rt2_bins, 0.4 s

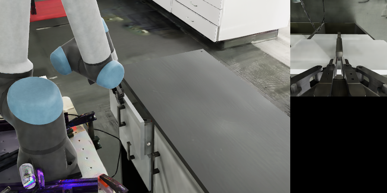R 290 237 332, 25 -1 -97, 2 100 0, 9. Camera -57 -726 1023, 35 76 -56, 91 -42 0

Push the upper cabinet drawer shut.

0 134 128 128 128 124 128 230
